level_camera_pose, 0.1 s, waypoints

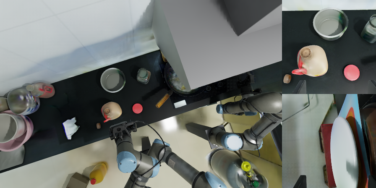R 780 1176 270, 3 20 98, -7 98 -20, 88. L -109 906 -83, -17 88 45, 95 2 32, 87. Camera 1330, 0 100 9, 100 0 0
R695794317503520598493598480088 L473726229483588545595502532087

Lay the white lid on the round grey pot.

R695794321503520598493598480088
